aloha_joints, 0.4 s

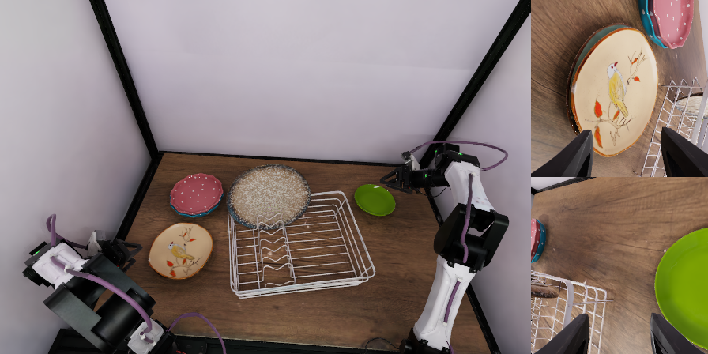R joints -17 134 126 -70 -51 -18, 508 -326 161, 36 70 -61, 26 -71 -66, 39. L joints 61 81 52 -64 50 14, 212 431 129, 65 -40 -65, 46 -47 75, 44. Camera -130 61 859, 67 2 -74, 6 -100 2
[1.073, 1.417, 0.900, -1.120, 0.868, 0.247, 0.50, -0.297, 2.333, 2.192, -1.216, -0.894, -0.313, 0.44]

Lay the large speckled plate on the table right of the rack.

[1.073, 1.417, 0.900, -1.120, 0.868, 0.247, 0.52, -0.204, 2.242, 2.083, -1.126, -0.936, -0.477, 0.45]
